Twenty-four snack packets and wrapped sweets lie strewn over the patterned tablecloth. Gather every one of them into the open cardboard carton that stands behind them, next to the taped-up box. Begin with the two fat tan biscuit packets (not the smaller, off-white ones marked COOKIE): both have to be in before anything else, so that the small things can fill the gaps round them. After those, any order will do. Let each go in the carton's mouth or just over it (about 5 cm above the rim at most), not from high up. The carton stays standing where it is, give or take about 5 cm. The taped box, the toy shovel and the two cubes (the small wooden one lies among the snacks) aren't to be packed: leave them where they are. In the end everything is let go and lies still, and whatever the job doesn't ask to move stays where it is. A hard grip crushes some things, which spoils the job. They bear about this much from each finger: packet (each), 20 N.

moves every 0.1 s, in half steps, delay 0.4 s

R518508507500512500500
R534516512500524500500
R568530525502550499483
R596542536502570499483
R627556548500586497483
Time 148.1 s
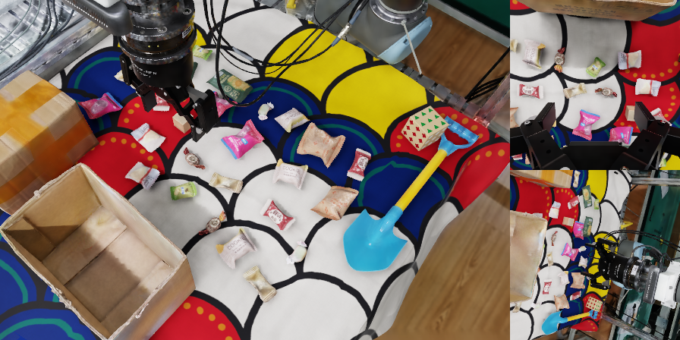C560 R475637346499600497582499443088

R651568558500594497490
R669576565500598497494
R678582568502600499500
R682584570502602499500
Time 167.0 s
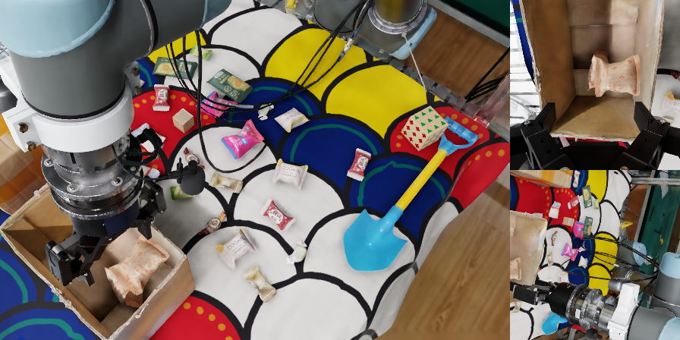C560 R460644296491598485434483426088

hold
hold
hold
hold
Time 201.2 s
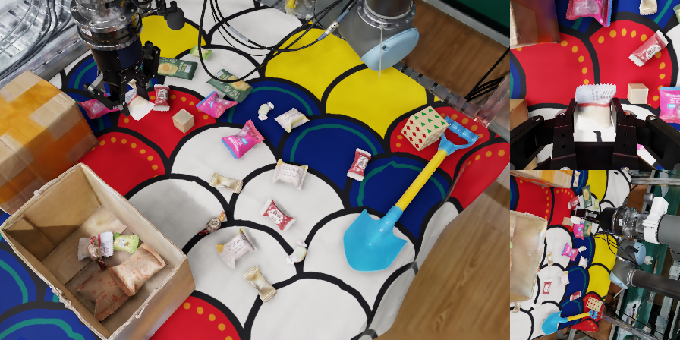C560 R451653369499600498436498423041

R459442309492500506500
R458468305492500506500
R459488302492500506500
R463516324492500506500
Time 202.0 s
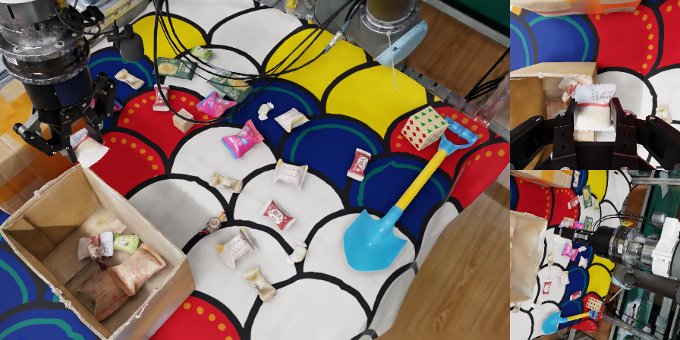C560 R442637329494599492436490424041

R494530468497500502514
R497520482498500501514
R501514492500500500514
R501508494
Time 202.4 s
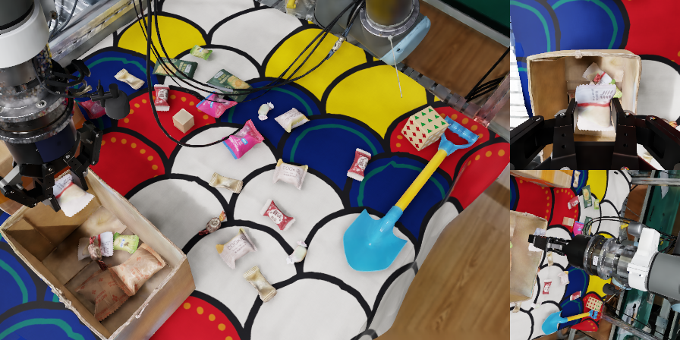C560 R439642316492599490437487424041

R502504496
hold
hold
hold
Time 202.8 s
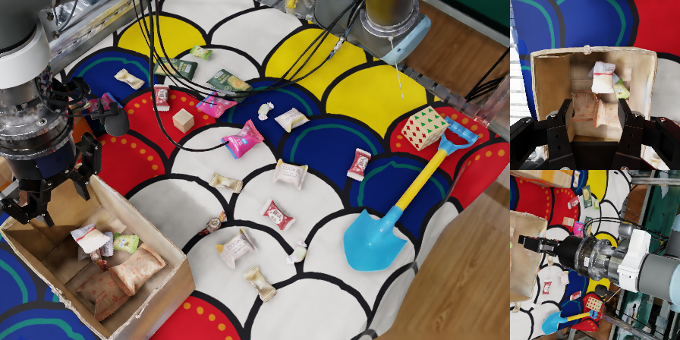C560 R439644314491599489437486424055

hold
hold
hold
hold
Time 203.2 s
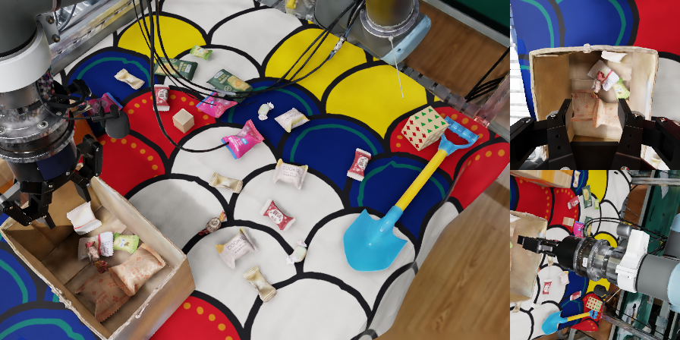C560 R439645313491599489437486424055

R511484505
R525468507500502503500
R558454515
R591444523501504504500
R632460532
R664476541501504504500
R684506544
R693530547501504504500
R694556548501504504500
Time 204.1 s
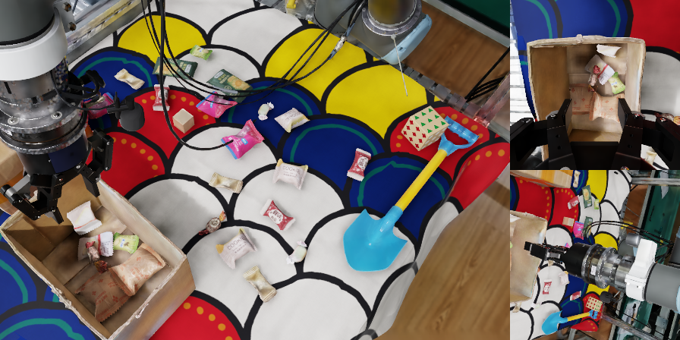C560 R446640315490599489436485425055

R694572548501504504500
R691584548499504506500
R689592548499504506500
R687598549499504506500
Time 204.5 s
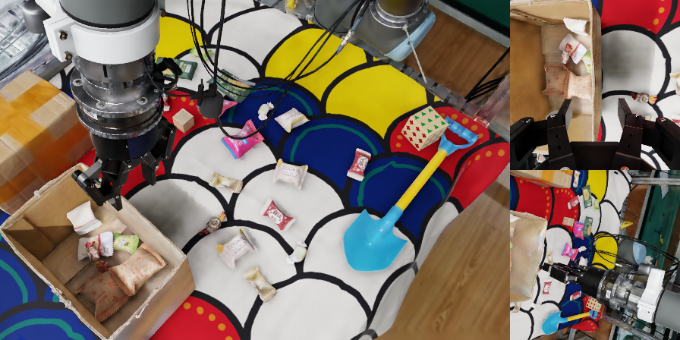C560 R468641320488599490435484425055

R686602547501504504500
R665604543501504504500
R646602540501504504500
R608592530
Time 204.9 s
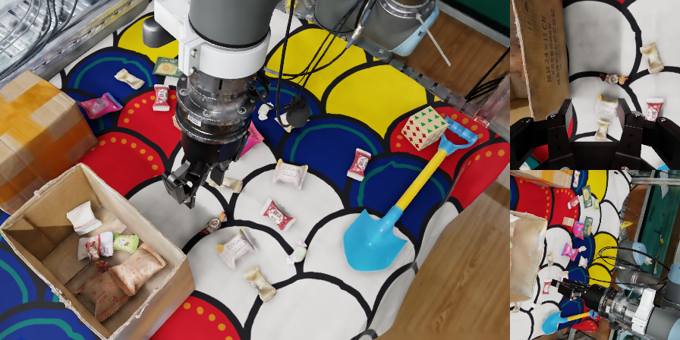C560 R492651325486598490434483427055

R579582524
R549558516
R529536509
R515520507
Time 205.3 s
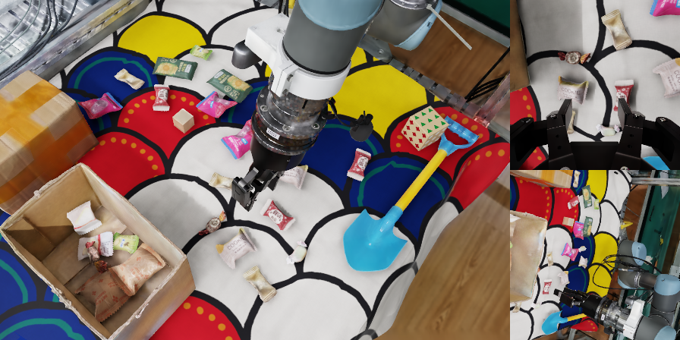C560 R511663330484598490433482428055

R508508504
R504504502
hold
hold
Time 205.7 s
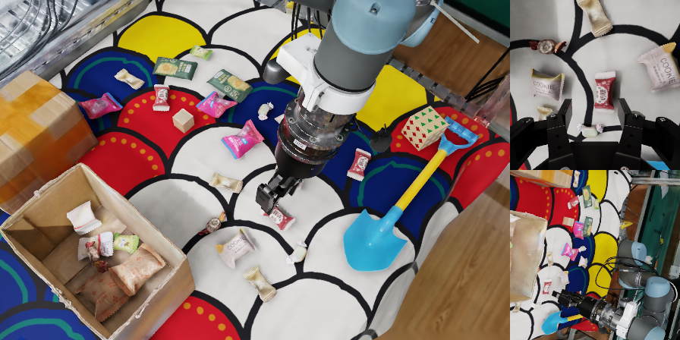C560 R517670331483598491433482428055

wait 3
R501520502504500492500
R501540502510500483500
R502566503517500473500
R503584500521500465500
R503586500518500470500
R502582499512500479500
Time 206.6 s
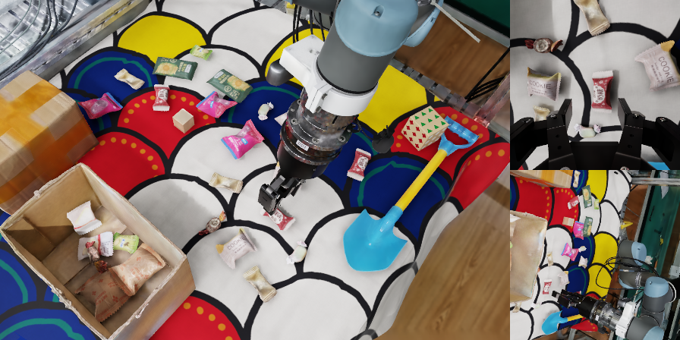C560 R517672332484598491433483428055

R500562500506500488500
R500546500502500493500
R500530500502500496479
R500518500500500497479
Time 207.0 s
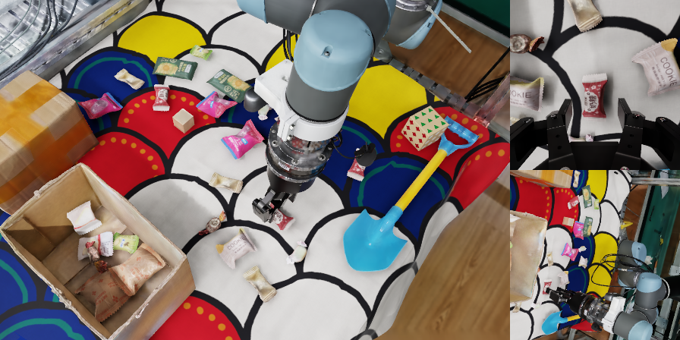C560 R518681332497600499432497427055

R500512500502500499473
R500508500500500500473
R500506500500500500484
R500504500500500500494
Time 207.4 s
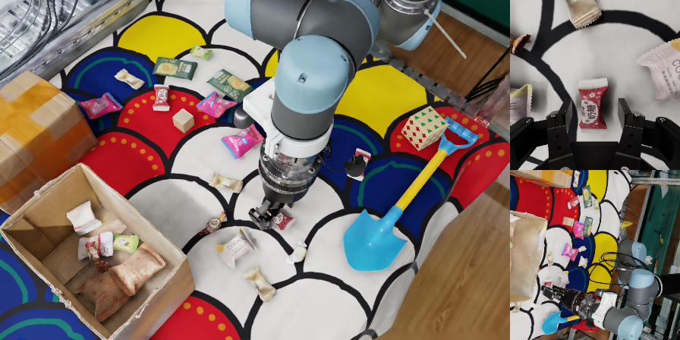C560 R518686332499600500431500427050

R500490500
R499476498
R497442500497500502500
R495410496491500504500
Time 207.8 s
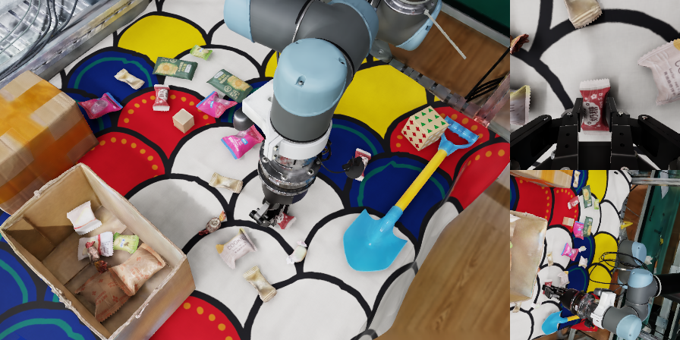C560 R518687332499600500431500427028

R492380493483500510500
R490358493476500515500
R492364493476500515500
R491376494478500514500
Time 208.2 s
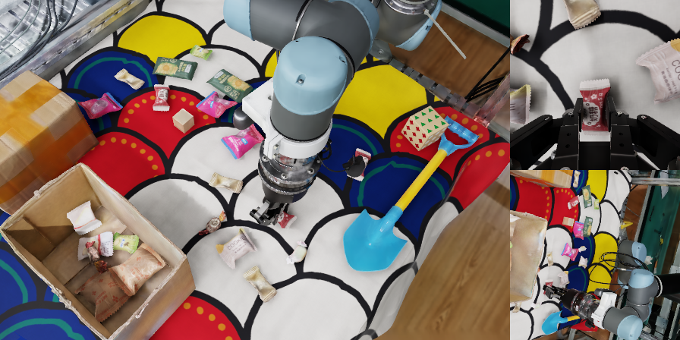C560 R518683332499600500431499427028

R495410496483500510500
R498440497489500505500
R499464498494500505500
R499480498
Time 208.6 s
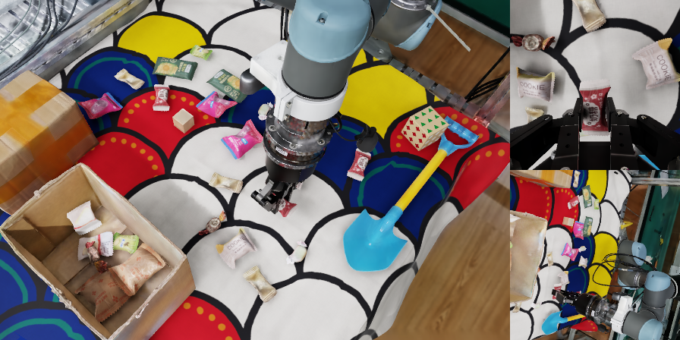C560 R517668331494599491432489428028

R499488498
R499490498
R499492498
R499494498
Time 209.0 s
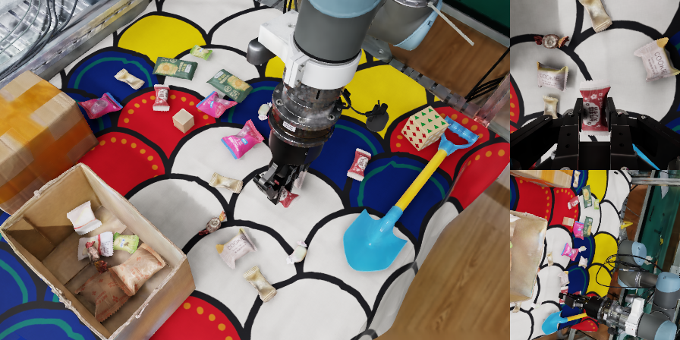C560 R516662331492599487432485428028

hold
hold
hold
hold
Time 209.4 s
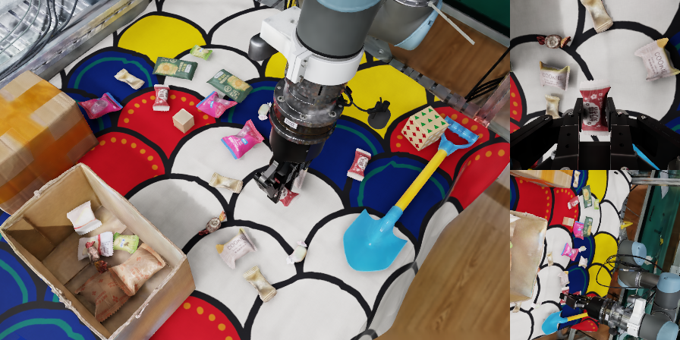C560 R516661331491599486432484428028

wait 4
R492482496
R484460492
R465424479
R448396469
R413388449
R384386434
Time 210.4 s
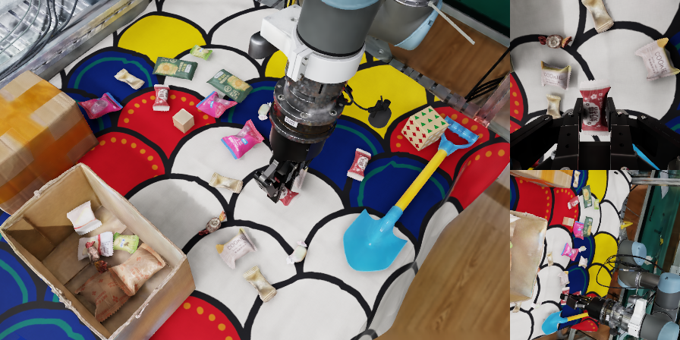C560 R516659330491599486432484428028

R356402419
R339418409
R327436403
R321450398
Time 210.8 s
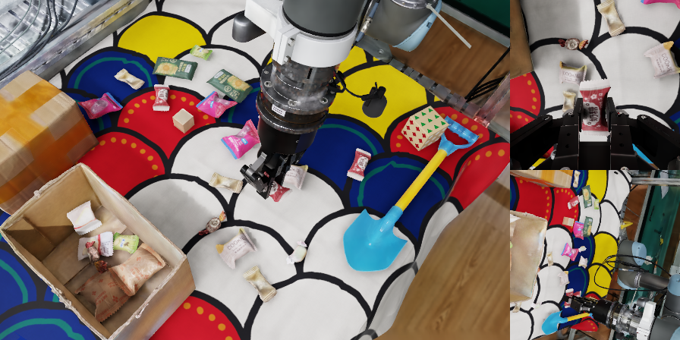C560 R508647326491599486432484428028

R317472396
R314492396
R335518407
R356540419
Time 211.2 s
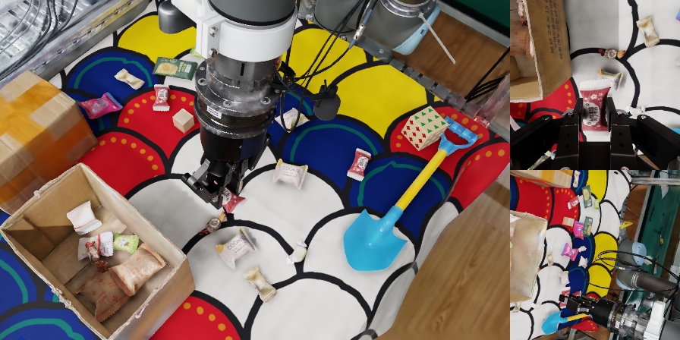C560 R489638315491599486432484428028

R395550441
R424552457
R451544474499500498518
R471534484499500498518
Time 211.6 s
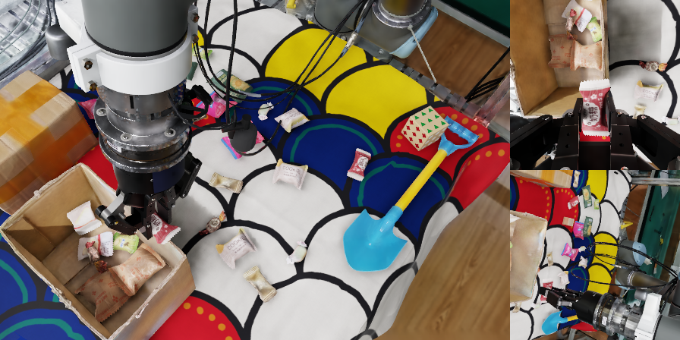C560 R468637303491599486432484428028

R484522492499500498518
R491514494500500500518
R495508496500500500507
R498506497
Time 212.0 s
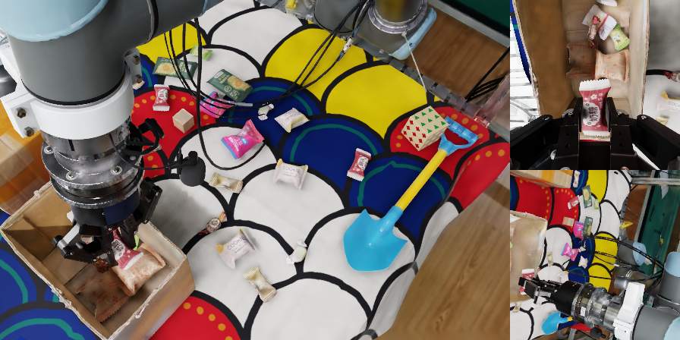C560 R459643298491599486432484428028

hold
hold
hold
hold
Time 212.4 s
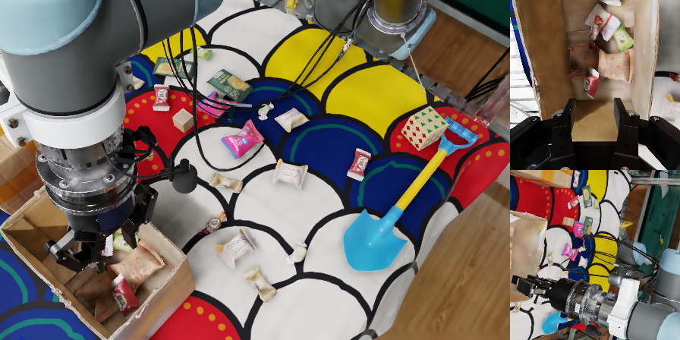C560 R458645297492599486432484428046

hold
hold
hold
R510484510502486503500
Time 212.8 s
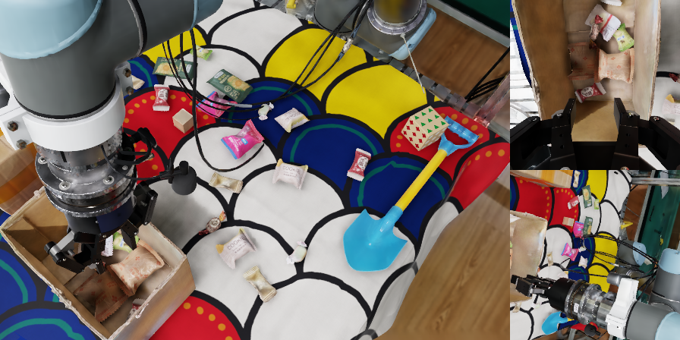C560 R458645297491599486432484428046

R517470517504472505500
R541456542505446511494
R565444564508424514494
R593462593510408517494
R614482612511398519490
R618528617514394519500
R618570617515390521500
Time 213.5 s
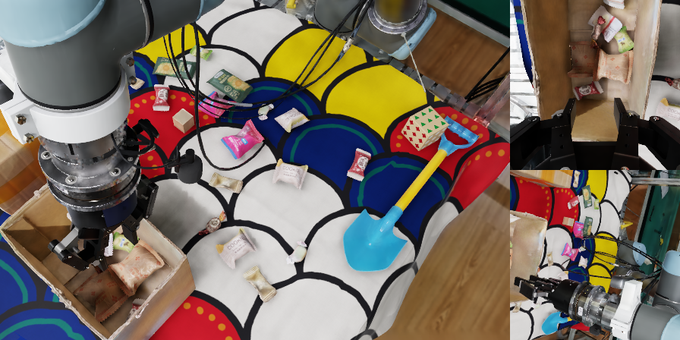C560 R461641300490599486444483419046

R604612605515390521500
R592644591517388520500
R572652574517388520500
R557652557517388520500
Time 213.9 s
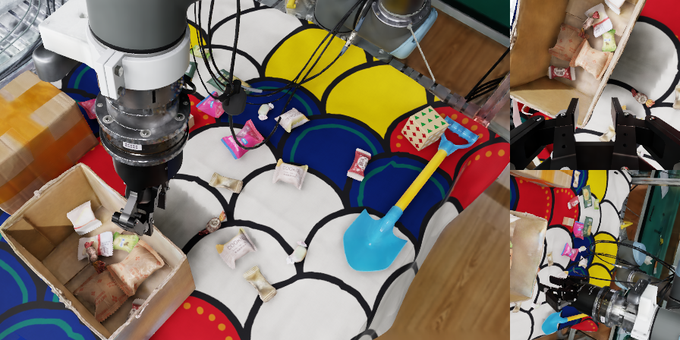C560 R474641312488598487484485402037

R541628542516404518500
R528604529513422515500
R517570520510446510500
R511542512506468505500
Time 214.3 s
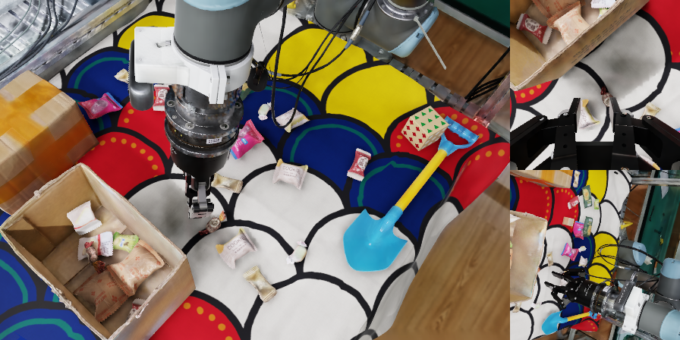C560 R484657323486598488531492405036

R506524508504482502500
R504512505501492502500
R502508503
R502506503
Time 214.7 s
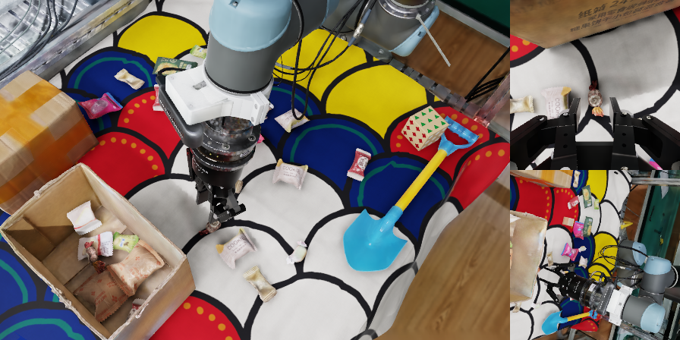C560 R487669326484598488558500419036

R501502502
hold
hold
hold
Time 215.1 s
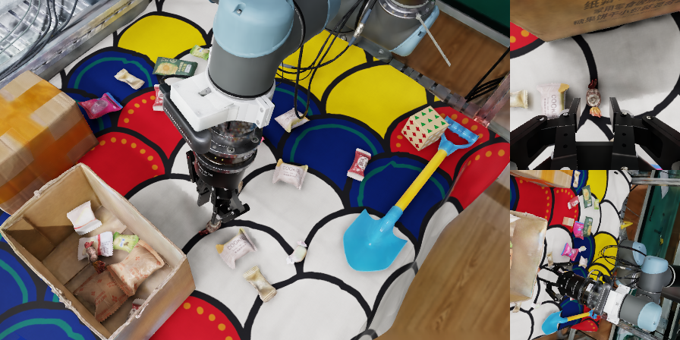C560 R487670326484598488561500421036

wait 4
R501520502506500491500
R501540502513500483500
R503566500520500473500
R503588500525500467500
R501588502522500472500
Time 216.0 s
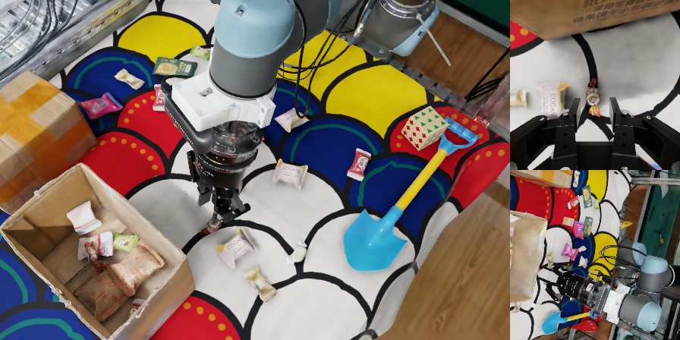C560 R488670326484598488561500421036

R501584502515500479500
R500564500509500488500
R500548500505500494500
R500530500502500496487
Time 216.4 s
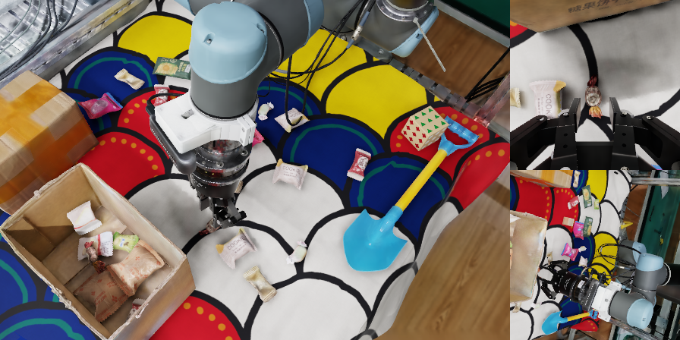C560 R488678326495600496561500421036

R499520498500500497487
R500512500499500498481
R500510500500498500481
R501508502500498500491
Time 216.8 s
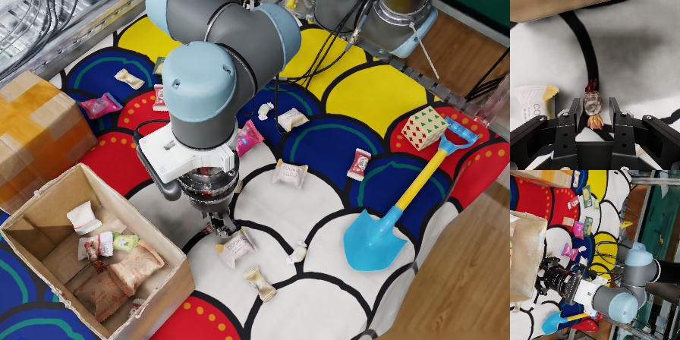C560 R488685326499600500561500421036

R501506502500498500494
R500492500
R500478500
R500446500498500501500
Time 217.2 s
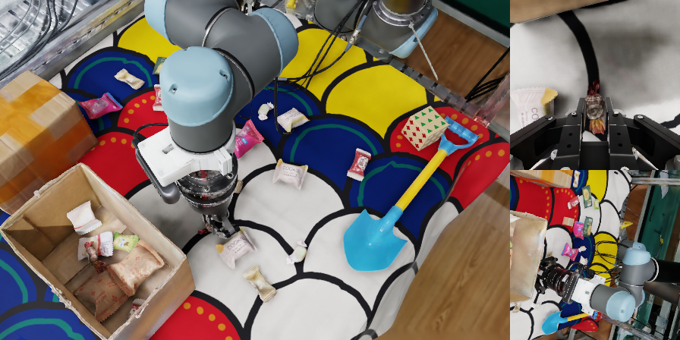C560 R488686326500600500561500421019

R499416498495500504500
R494372495490500507500
R494342495485500511500
R490330493481500511500
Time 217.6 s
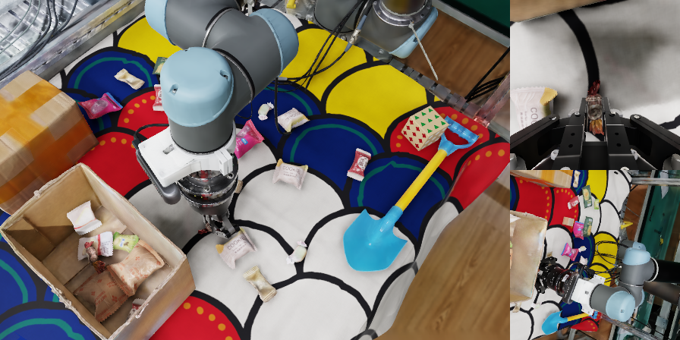C560 R488686327500600500562500421018

R488326491479502513500
R487348489481502511500
R488368491484502509500
R491408492489500508500
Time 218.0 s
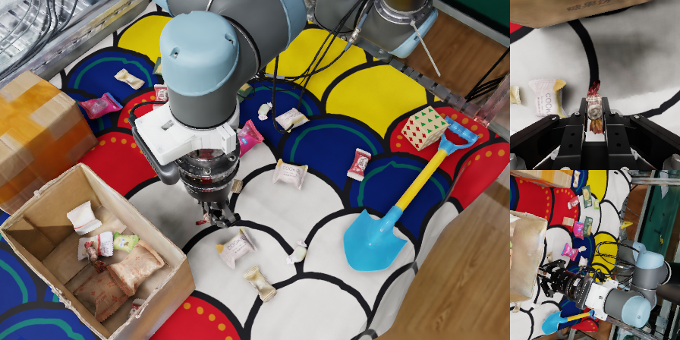C560 R488671326497600496562499421018

R494438495494500505500
R496464498
R499478498
R499486498
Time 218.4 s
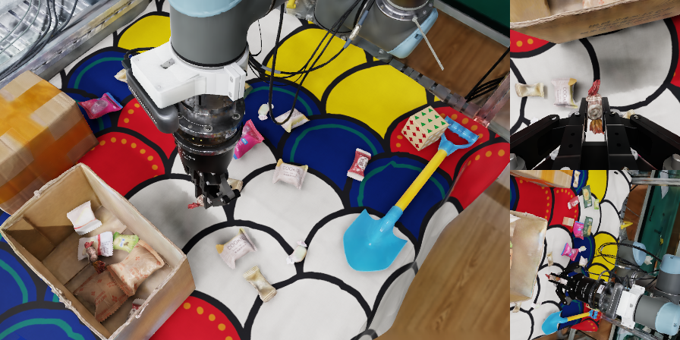C560 R486654325493599489561496421018

R499490498
R499492498
R500496500
hold
